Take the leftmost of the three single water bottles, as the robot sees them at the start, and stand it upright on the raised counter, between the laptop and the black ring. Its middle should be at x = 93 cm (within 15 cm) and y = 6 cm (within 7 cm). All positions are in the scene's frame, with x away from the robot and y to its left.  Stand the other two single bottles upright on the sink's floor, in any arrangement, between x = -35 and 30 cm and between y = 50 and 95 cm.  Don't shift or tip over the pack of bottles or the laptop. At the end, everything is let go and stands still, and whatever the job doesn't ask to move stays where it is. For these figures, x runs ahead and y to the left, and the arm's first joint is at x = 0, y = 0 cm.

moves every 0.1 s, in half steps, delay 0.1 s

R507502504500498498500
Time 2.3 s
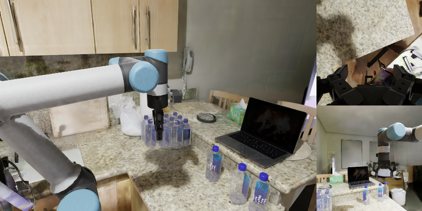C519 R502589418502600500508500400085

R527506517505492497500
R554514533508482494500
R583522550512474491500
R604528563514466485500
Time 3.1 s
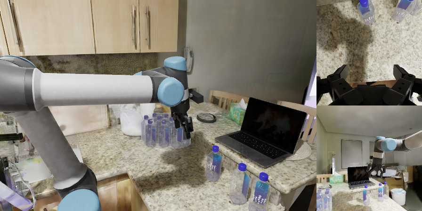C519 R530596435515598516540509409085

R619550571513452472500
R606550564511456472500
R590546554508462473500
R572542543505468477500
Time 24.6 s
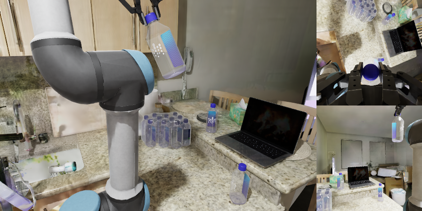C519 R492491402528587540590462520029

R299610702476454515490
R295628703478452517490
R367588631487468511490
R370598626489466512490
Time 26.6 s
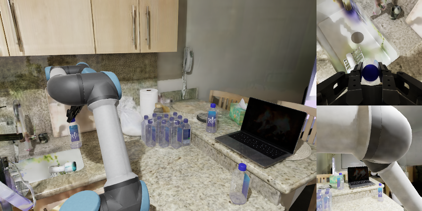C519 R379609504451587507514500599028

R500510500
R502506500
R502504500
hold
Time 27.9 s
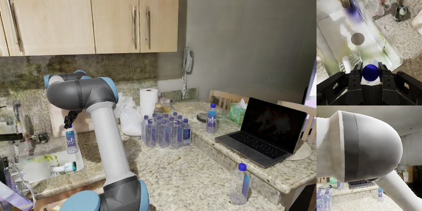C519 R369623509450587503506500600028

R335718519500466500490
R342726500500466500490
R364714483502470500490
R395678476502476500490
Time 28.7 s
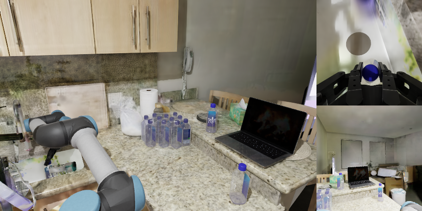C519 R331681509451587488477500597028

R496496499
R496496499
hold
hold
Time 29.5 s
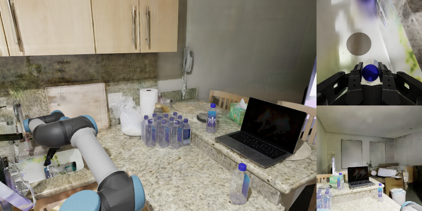C519 R331681509451587488477500597028

R500498500500500500528
R502502499500500500520
R502502500500500500508
hold
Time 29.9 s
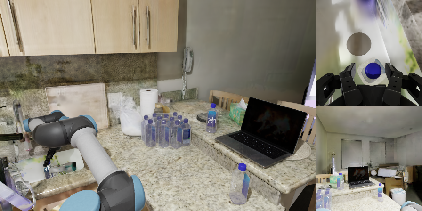C519 R331681509451587488477500597056

hold
hold
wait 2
R505488503500504500500
R522454511500512498500
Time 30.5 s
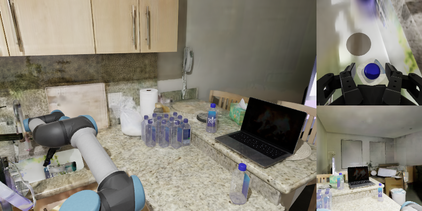C519 R331681509451587488477500597056

R549406520499522496500
R577358524499534496500
R602326520501542496500
R623306508501548496500
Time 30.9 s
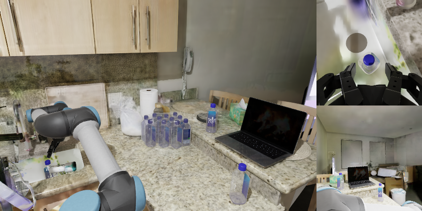C519 R340664512452588495492501600056

R637304493501550496500
R643316478500552498500
R640336465502550500500
R626366459502544500500
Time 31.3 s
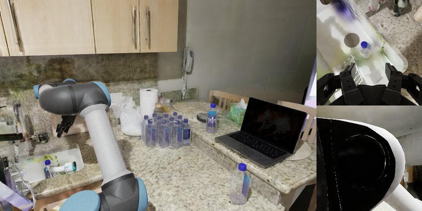C519 R364630510455589510523500597056

R599398461502534500500
R564438472500520500500
R530472486500510502500
R509492496
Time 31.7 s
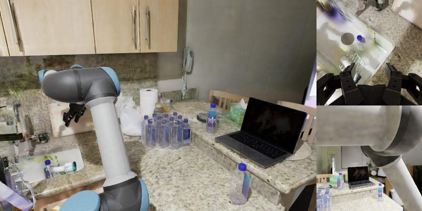C519 R380614504457588519541500591056

hold
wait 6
R507500504500502498500
R532502512499512498500
R568504524497526495500
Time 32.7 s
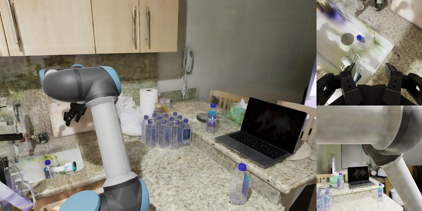C519 R382613504458588520543500590056

R611504536495542495500
R648506542493554494500
R684506540491566494500
R714508533492578492500
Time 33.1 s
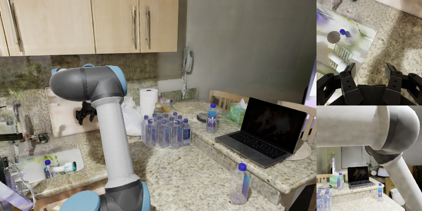C519 R402614510467590527565502576056

R741506523492588490500
R764504506494596490500
R781500485494602492500
R791498458496606493500
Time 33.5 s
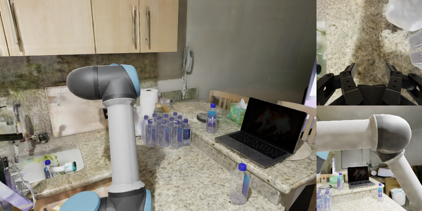C519 R446615514489593535595500530056

R795496433498610491500
R793494406502612490500
R784490381504612491500
R769486357507610489500
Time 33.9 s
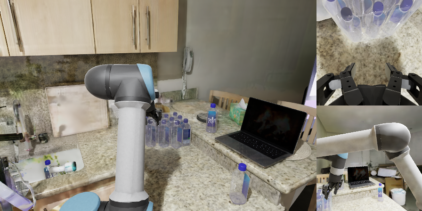C519 R499614501518593532592495462056

R749482338507606487500
R726480322509602486500
R701478315510598484500
R672478314510592484500
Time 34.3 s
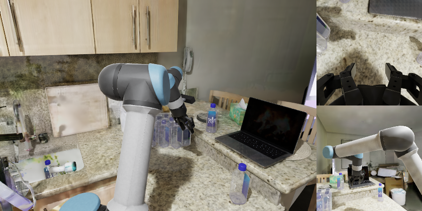C519 R543611472542589516549493413056

R644476322510582484500
R616478334510570484500
R592480351508560485500
R569484378505548487500
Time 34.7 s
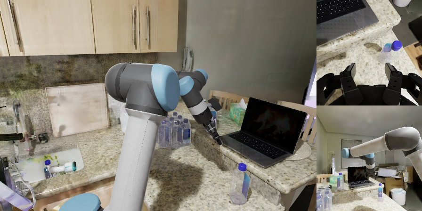C519 R569607440554584497500497400056

R548488408504536491500
R528492443504522493500
R512496474501510496500
R504498493
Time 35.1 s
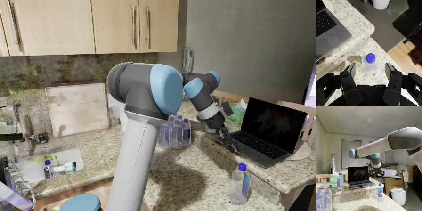C519 R577605425557581488479500402056

hold
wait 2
R506510499500502500500
R513522499500506500500
R517530498500508500500
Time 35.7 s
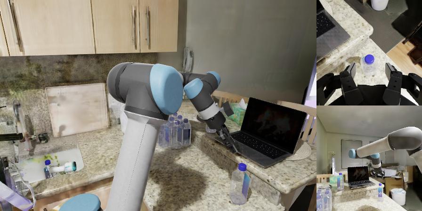C519 R578606424558581487478500403056

R517530498500508500500
R517530496500508500500
R517526498500508500500
R517526498500508500500
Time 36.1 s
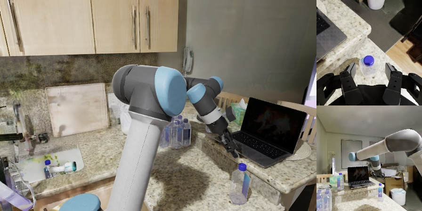C519 R580611424557581484473500404056

R517526498500506500500
R517530498500508500500
R517528498500508500500
R517526498500508500500
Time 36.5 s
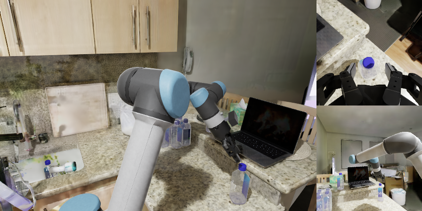C519 R583616423556581481468500405056

R515522497
R513518499500504500500
R511516498
R511516498500506500500
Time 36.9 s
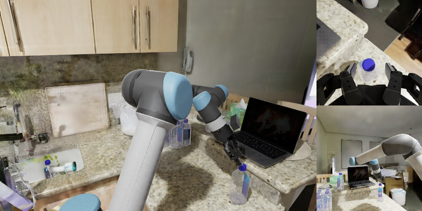C519 R585619423555581480466500406056

R511516498
R510516500
R508514500500504500500
R508514500
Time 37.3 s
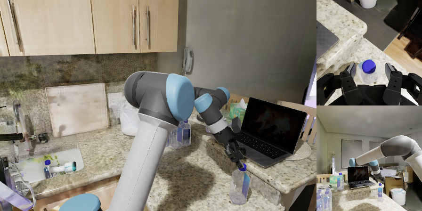C519 R587621422555581478463500407056

R506512499
R506512499
R506510499500502500500
R506510499
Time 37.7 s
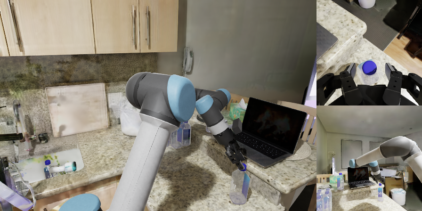C519 R588623422554581478462500408056

R506510499
R504508499500502500500
R504508499
R504508499
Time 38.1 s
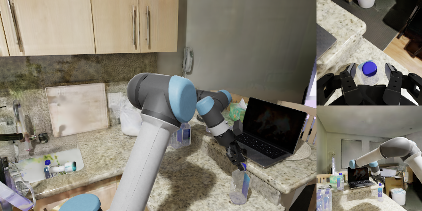C519 R588624422554581477461500408056

R506508499500502500500
R504508501
R504508501
R504508501498502501500
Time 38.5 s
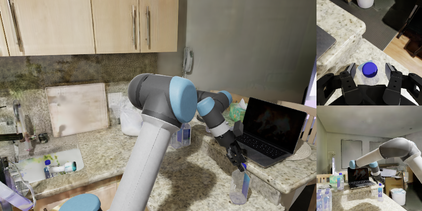C519 R589625422554581477460501408056

R504508499
R504508499
R504508499
R504508501
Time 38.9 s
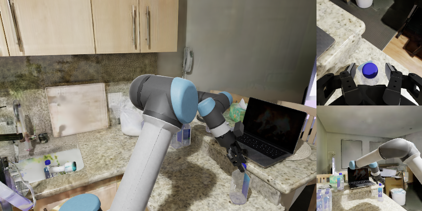C519 R589626422553581476459500409056

R502506500
hold
hold
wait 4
R502500500500502500460
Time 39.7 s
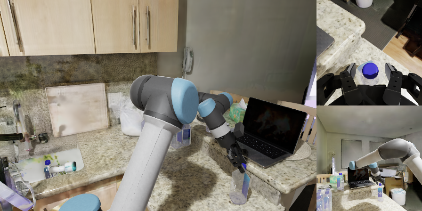C519 R590627422553581476459499409056

R502500500500502500460
R500498500500502500460
R500498500500500500461
R500498500500500500471
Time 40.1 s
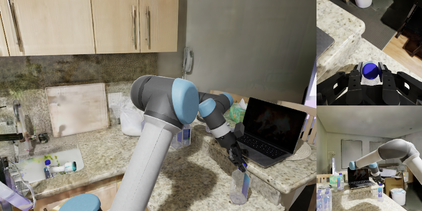C519 R590627422553581475458499409029

R500498500500500500471
R498498500500500500471
hold
R487482505502494500490
R450442519502476500490
R400394532502454500490
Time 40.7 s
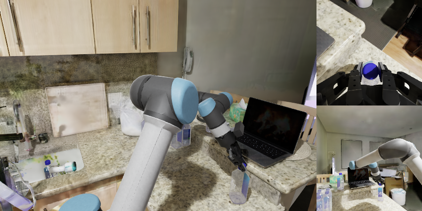C519 R588625422554581477460500408029

R359364533500436500490
R345366522500432500490
R361392507500440498490
R404432498500458498490
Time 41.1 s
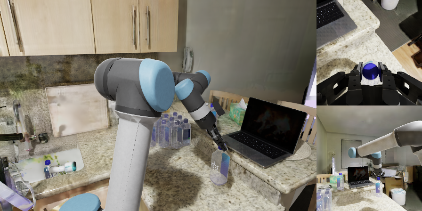C519 R565603427558581497496500400029

R453470497500480500490
R487494501500494500490
hold
hold
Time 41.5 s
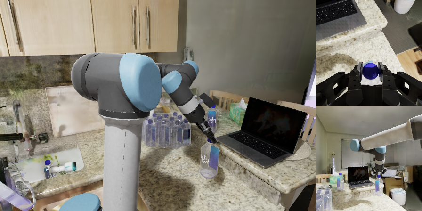C519 R556597426559581505509500400029

hold
hold
R494502509500496502490
R484506535499486504490
R464512576496470507490
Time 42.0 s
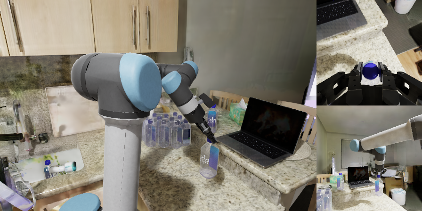C519 R556597428558581506511500401029

R440518617494454509490
R413522652491440510490
R385526679491426512490
R354530698491414512490
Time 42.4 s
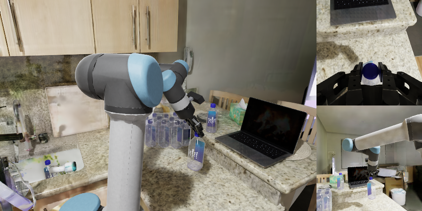C519 R544600449550585519539497408029

R319532706491404512490
R285532703493398511490
R252532693493390511490
R333520619497428505490
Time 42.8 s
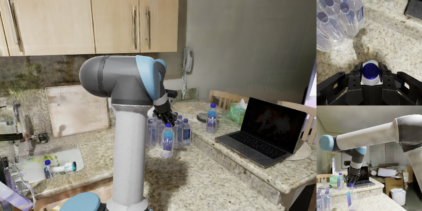C519 R510606485525589538585498447029

R317520608499426506490
R282520601501416506490
R303516588501424504490
R298514566503424505490
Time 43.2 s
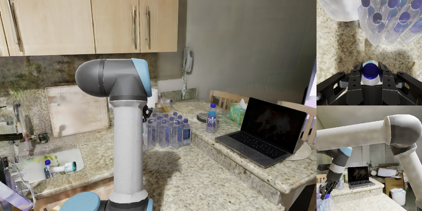C519 R473609505500590543600501497029

R270514554507418506490
R296514547505428505490
R299512525507432504490
R288512512509426506490
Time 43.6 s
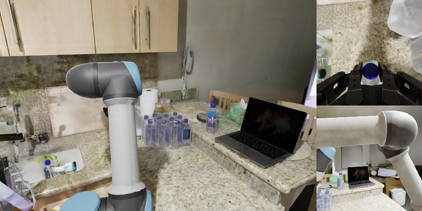C519 R437611514478588541591504541029

R216512502512404509490
R247510483512414509490
R283508470512426509490
R327508466512440509490
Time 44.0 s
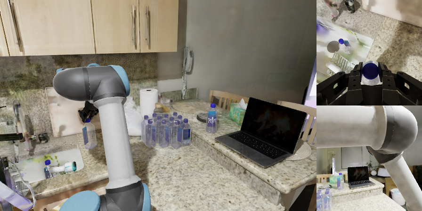C519 R393613513455584530559503581029

R371506470509456506490
R421504480505474503490
R465502492502488500490
R492502498
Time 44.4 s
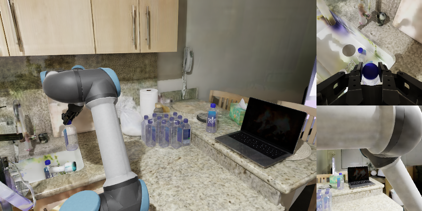C519 R372613508445581521536500593029

hold
hold
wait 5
R487528511500498500490
R457600535500494500490
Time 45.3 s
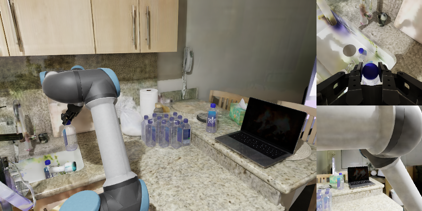C519 R371614508445581521535500594029

R421694556500488500490
R398772561500484500490
R430692535500488500490
R438696521500488500490
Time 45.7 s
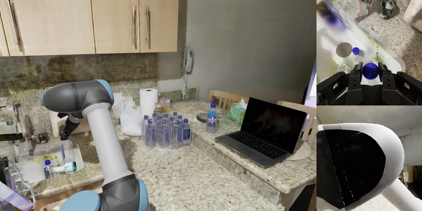C519 R358648517444581517528500596029

R449688509500488500490
R449696507500488500490
R477592501
R492522500
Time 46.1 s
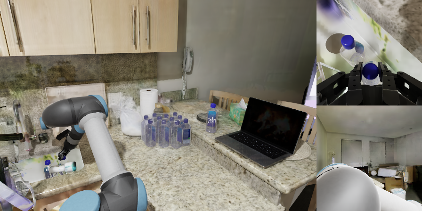C519 R350679519443581513522500598029

hold
hold
hold
hold
R500500498500500500517
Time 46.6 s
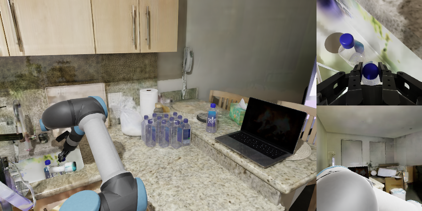C519 R349681519443581513522500598029

R500500498500500500517
R500500500500500500517
R500498500500500500511
hold
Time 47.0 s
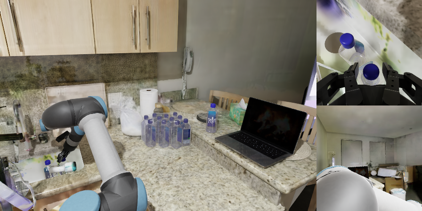C519 R349681519443581513522500598046

hold
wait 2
R511466498500502498500
R538390488497508493500
R575300468495516487500
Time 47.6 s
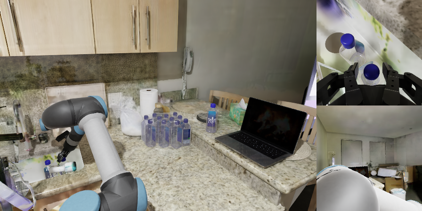C519 R350678518444582513522500598046

R607248447494522482500
R614256434496520481500
R589328445497514485500
R548416470497508493500
